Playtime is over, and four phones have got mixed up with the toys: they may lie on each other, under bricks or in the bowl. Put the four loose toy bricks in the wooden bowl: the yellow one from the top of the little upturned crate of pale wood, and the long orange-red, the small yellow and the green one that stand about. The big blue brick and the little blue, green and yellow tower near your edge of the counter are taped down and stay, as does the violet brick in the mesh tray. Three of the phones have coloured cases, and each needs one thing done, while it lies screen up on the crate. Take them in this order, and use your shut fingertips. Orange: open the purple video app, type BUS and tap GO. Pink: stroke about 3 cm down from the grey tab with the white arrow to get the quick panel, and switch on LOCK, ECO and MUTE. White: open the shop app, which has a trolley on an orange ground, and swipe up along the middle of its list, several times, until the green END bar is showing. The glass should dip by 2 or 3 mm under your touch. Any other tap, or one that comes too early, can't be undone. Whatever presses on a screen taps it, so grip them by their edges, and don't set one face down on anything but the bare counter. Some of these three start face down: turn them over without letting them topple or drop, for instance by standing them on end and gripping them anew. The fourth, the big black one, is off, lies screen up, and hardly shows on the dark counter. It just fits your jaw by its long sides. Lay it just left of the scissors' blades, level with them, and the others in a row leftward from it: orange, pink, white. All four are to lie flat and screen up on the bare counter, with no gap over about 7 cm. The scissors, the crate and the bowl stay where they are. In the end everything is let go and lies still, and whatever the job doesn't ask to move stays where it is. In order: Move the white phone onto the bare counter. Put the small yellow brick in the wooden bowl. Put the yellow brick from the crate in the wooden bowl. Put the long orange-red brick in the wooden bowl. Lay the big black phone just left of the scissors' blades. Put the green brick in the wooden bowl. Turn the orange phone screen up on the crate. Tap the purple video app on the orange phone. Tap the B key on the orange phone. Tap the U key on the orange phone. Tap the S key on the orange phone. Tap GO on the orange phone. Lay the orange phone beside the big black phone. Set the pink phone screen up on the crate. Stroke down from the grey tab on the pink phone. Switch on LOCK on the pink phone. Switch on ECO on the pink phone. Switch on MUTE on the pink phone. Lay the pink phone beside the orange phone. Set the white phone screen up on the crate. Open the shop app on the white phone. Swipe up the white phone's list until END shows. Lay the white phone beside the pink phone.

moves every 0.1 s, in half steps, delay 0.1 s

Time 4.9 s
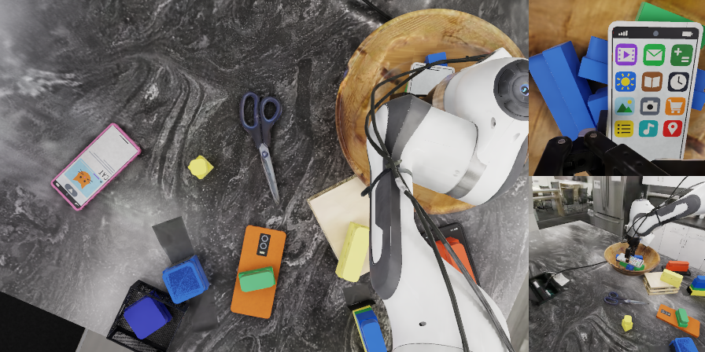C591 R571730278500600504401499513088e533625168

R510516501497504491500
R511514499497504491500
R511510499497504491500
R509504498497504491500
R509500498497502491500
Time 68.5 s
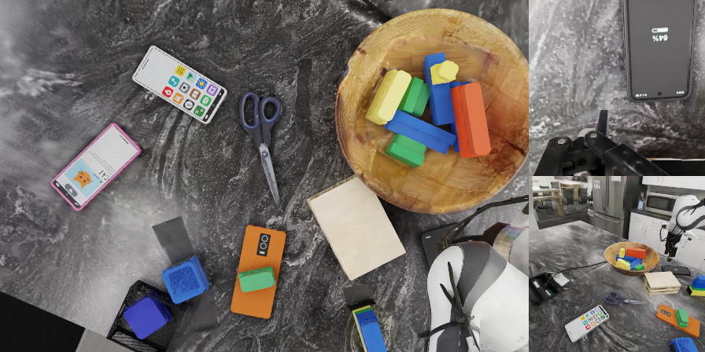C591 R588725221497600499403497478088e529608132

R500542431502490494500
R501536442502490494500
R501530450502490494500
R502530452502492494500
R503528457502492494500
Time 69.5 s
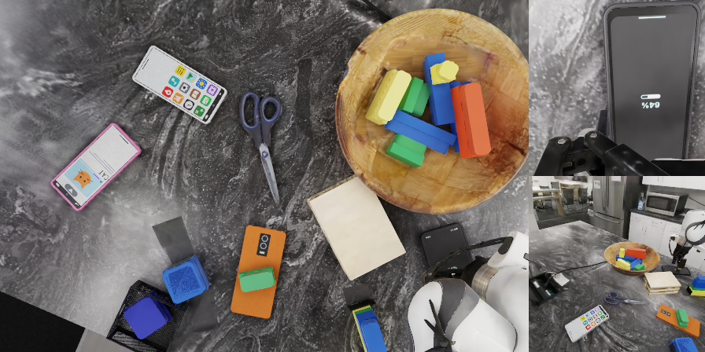C591 R587738207497600499403497476088e529607128

R507520485500492494500
R508518486499492496500
R508514488499492496500
R509512490499494496500
R511510491499494496500
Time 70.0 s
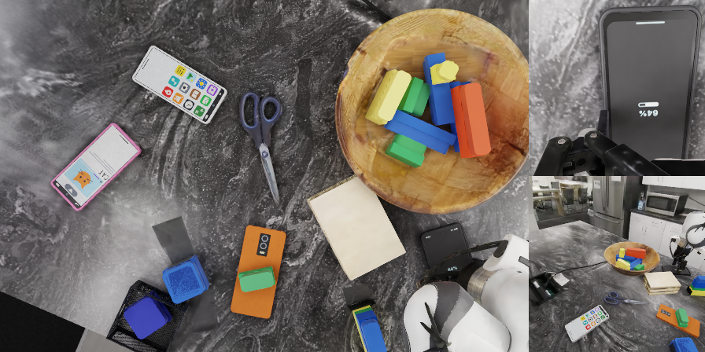C591 R587740206497600499403497475088e529607128

R511510493499494496500
R511508493499494496500
R509508492499494496500
R506506495
R503504497
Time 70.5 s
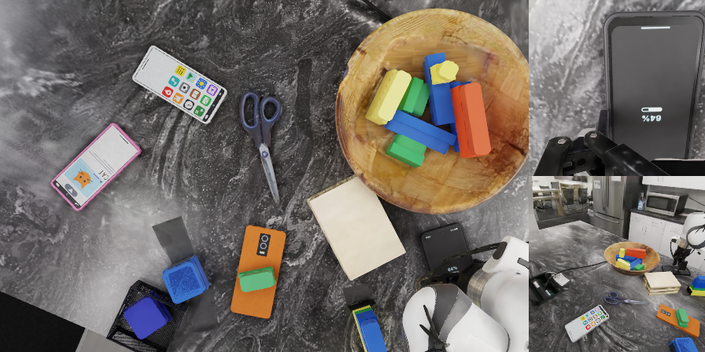C591 R588741205499600499404499474088e529607128

hold
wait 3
R503502503
R507506504500498500500
R507506504
R505504504
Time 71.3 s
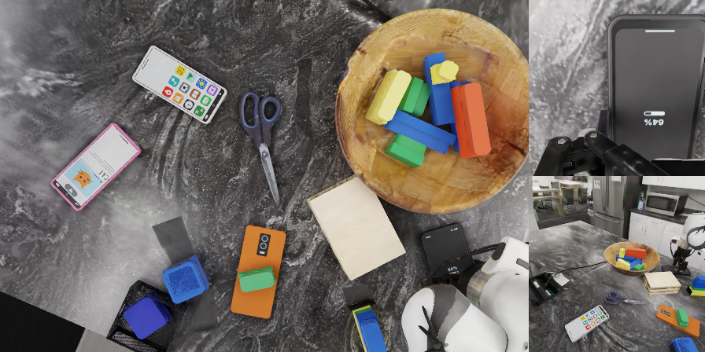C591 R588741204500600499404500472088e529607128

R505502504
R503498505
R503498505
R503498505
R503498505
R503498505
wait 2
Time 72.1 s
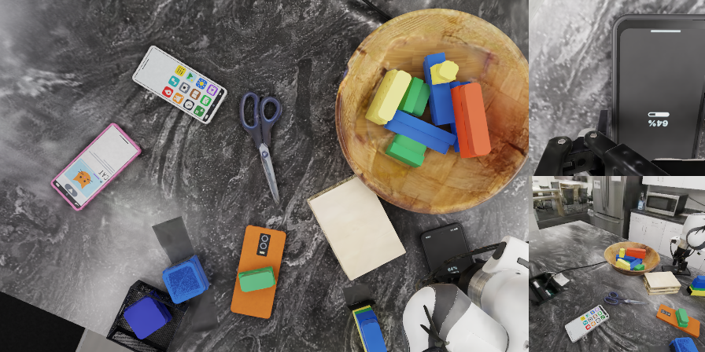C591 R589742205500600499404500472088e529607129

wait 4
R494498498
R492498498
R492498498
R492498498
R492498498
R492498498
R494498498
R494498500
R494498500
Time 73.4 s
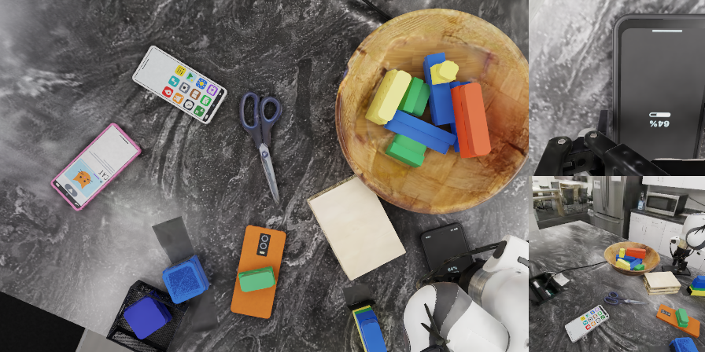C591 R589742205500600499404500472088e530607129

R496498501
R496498501
R496498499
hold
hold
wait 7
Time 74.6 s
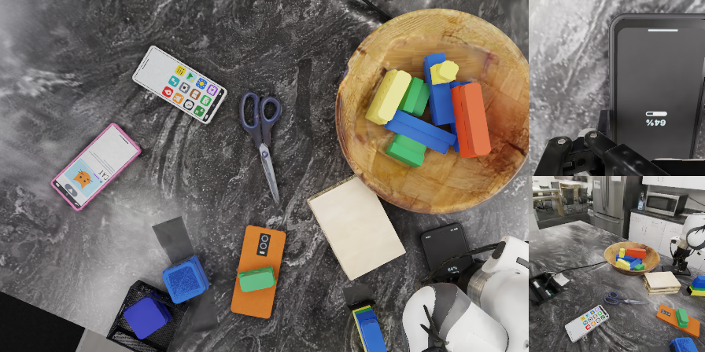C591 R588742205500600499404499472088e529607129

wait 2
R500506500
R501512498
R501516498
R501518498
R502516501
R502516501
R502516501
R502516501
R502516499
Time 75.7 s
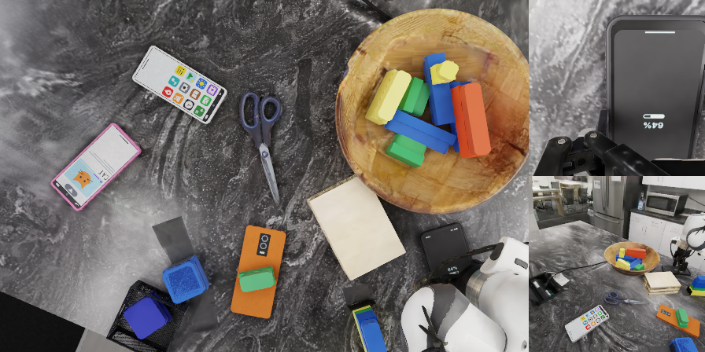C591 R588742204500600499404499472088e529607129

R502516499
R501514498
R501514498
R501514498
R502508499
R504504499
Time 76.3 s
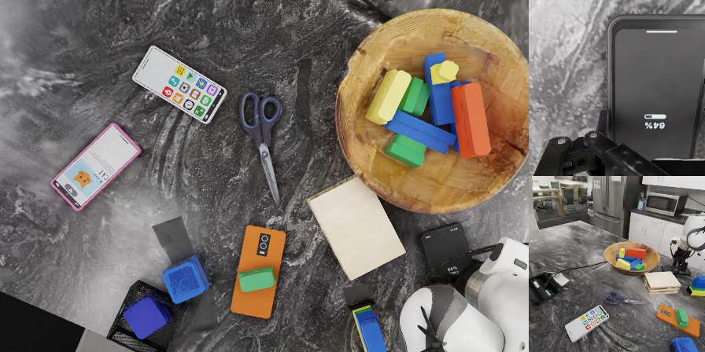C591 R588743204500600500404500472088e529607129

R504498499
R506492500
R506492500
R506492500
R506492500
R506492500
R506492500
R506492500
R506494500
R506496500
R504498499
hold
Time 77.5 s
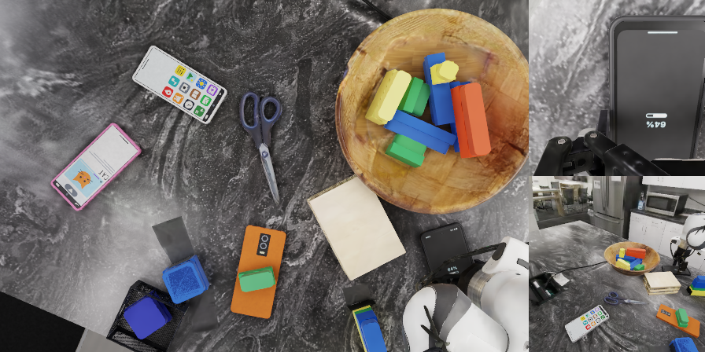C591 R589742204499600499404499472088e529607129

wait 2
R502506501
R502512501
R500516500
R500520500
R500520500
R500516500
R501514502
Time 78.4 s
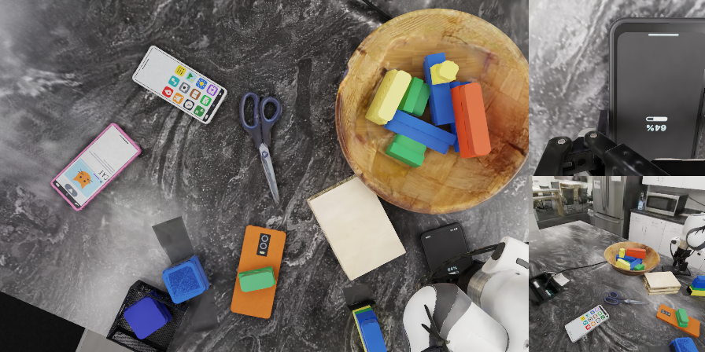C591 R589743204499600498404499472088e530607129

R501512504
R503510505
R503510505
R503510505
R501508502
R499506502
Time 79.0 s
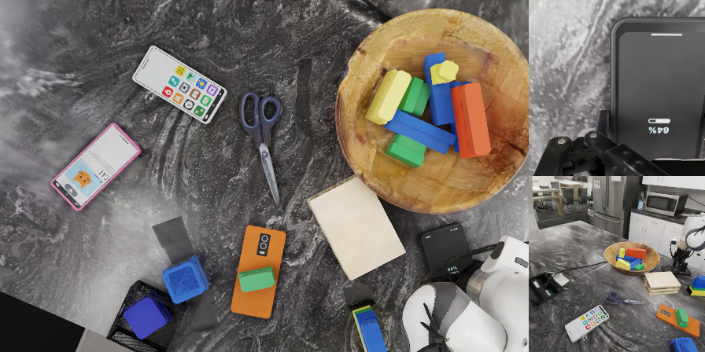C591 R589744204500600499404499472088e530608130

hold
hold
hold
hold
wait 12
R498498499502500501460
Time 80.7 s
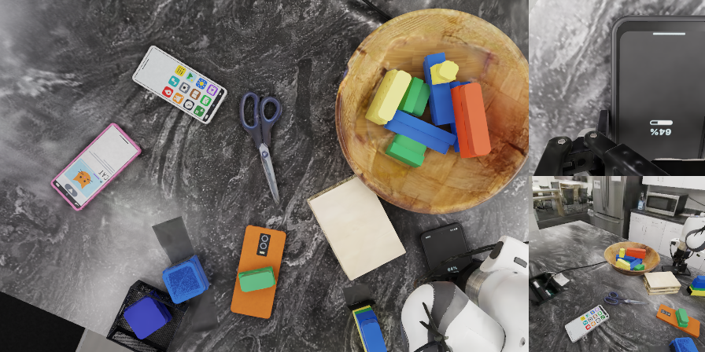C591 R589745204500600499404499472088e530608131

R498498499502500501460
R498498499502500501460
R498498499500500500460
R501498498500500500460
R500498500500500500460
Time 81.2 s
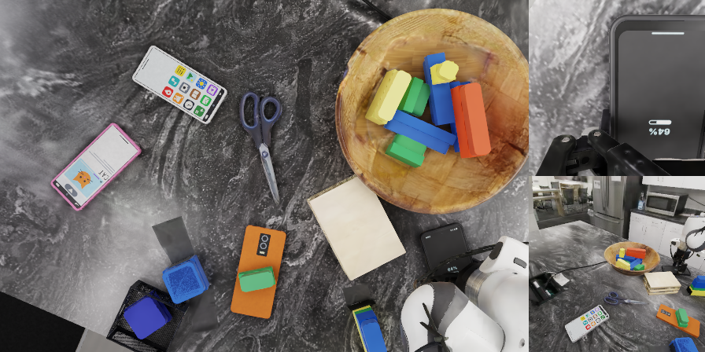C591 R589745204500600500404499472084e530608130

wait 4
R500490500
R500484500
R498456499
R496430501
R487392500
R484360504
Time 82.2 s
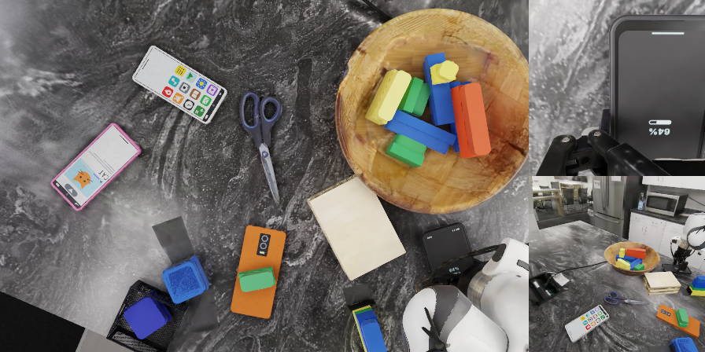C591 R588740205499600501404499471084e528607127

R465348512496504499490
R449348518495506496490
R433386521495508496490
R425422525493510496490
R423452527493510496490
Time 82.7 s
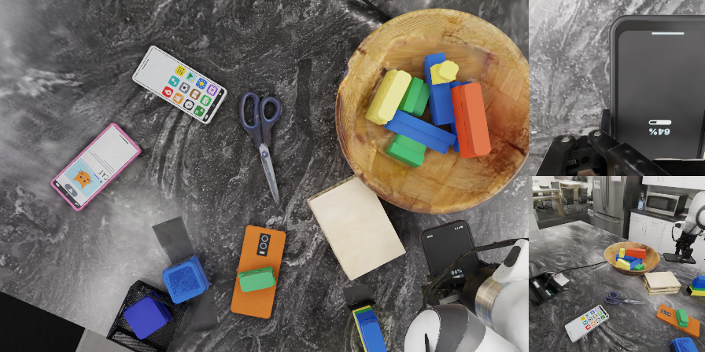C591 R578716209497600503404498472084e520606113

R446474519491508495490
R443486522493510496490
R438490525492510498490
R424490529494512498490
R439490523494510498490
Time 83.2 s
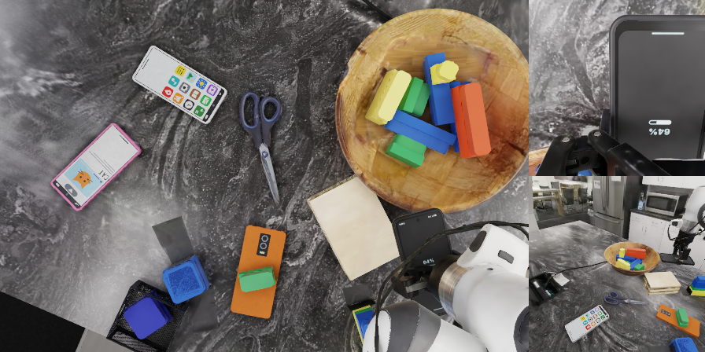C591 R565712214499600502403499475084e517606110

R432490523496510499490
R428492524496510501490
R418494529496512501490
R434494524496510501490
R432496525496510501490
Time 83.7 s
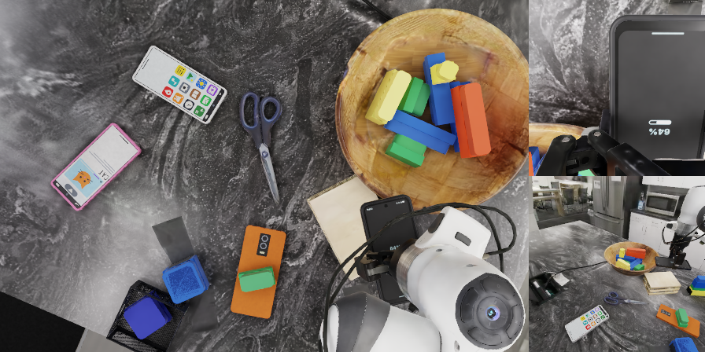C591 R552711220500600501402500478084e516606110

R429496528496512501490
R418498536496512501490
R434498532496510501490
R433504536496510501490
R431510542496512501490
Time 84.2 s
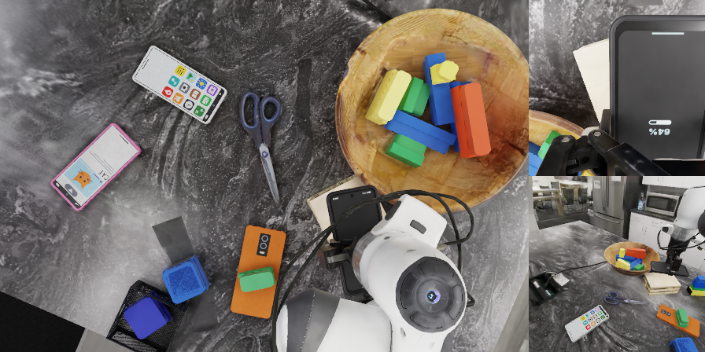C591 R538711223499600501402500482084e515606111

R422516550496512501490
R436516545496510499490
R435522549498510499490
R432528552498510501490
R422534556498512501490
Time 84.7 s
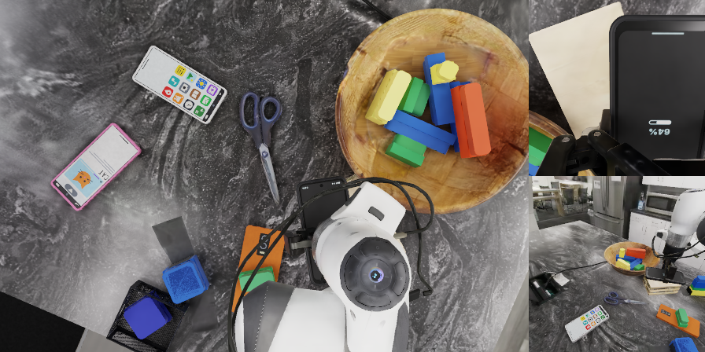C591 R525714227500600500401500485084e514606114

R437528550498510501490
R434532551498510501490
R430534552498510501490
R420538555498510501490
R433532549498510501490
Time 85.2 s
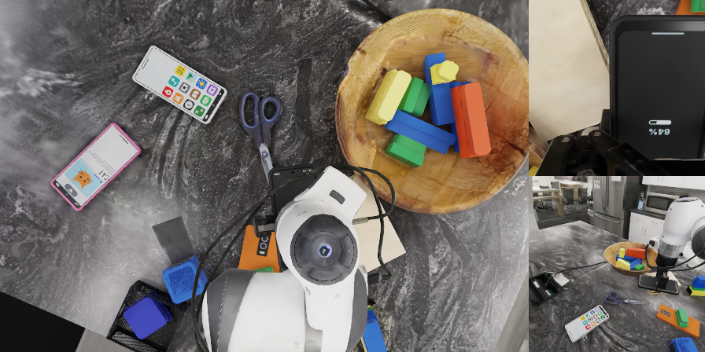C591 R513719232500600500401500489084e514606121

R432536551498510499490
R430538552498510499490
R422544556498510499490
R439536548499508498490
R439540550499508498490
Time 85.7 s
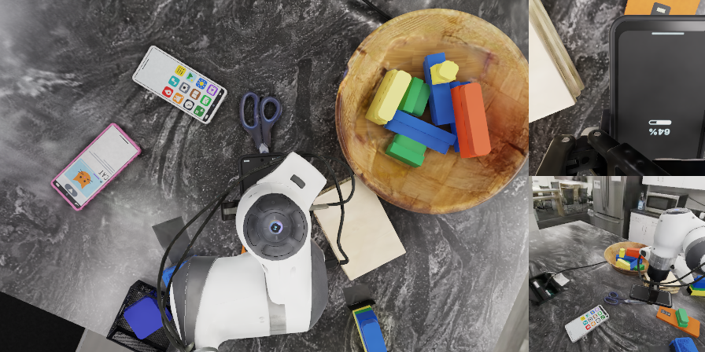C591 R499725238498600500400498493084e514607130

R436542552497508495490
R427548555497508495490
R439540550499506496490
R444544548499506498490
R453542544499506498490
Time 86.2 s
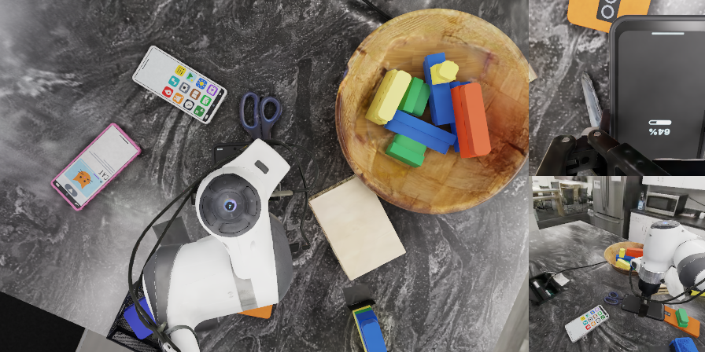C591 R487731242498600500400498496084e514609139

R458542542499506496490
R467534538499506496490
R476536532499506496490
R483534528499504496490
R488534526
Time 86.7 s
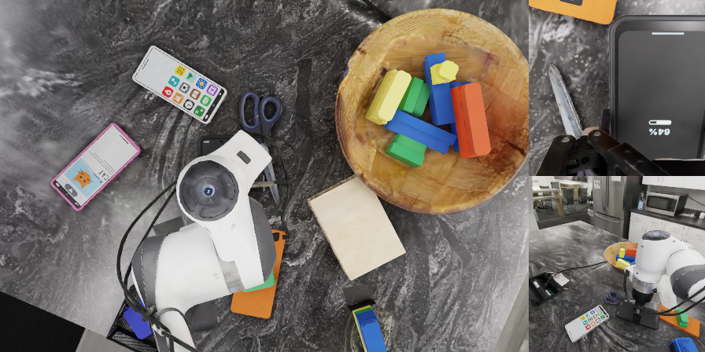C591 R481736246497600499400497498084e514611146

R491528524
R493528523
R494526521
R496528520
R496530520
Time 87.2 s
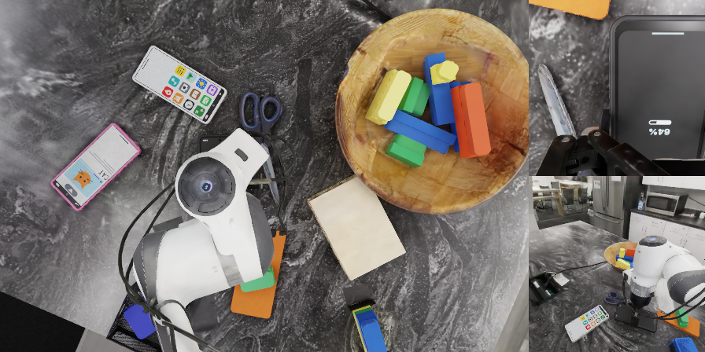C591 R480740246497600499400497498084e514612149

R496528520
R497522518
R497516518
R497512518
R497512518
